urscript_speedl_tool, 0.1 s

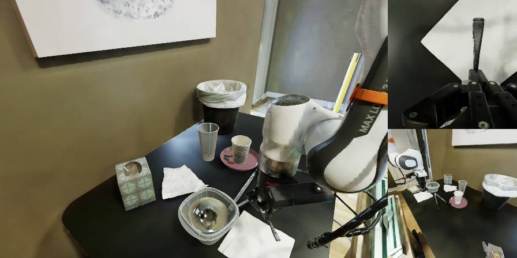R 192 476 360, 0 100 -1, -99 0 -11, 5. Camera 568, -2 47 88, 100 4 0

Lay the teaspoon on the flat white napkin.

speedl(in_tool([0.086, 0.049, 0.093, 0.00, 0.00, 0.00]), a=5)
rq_move(255)
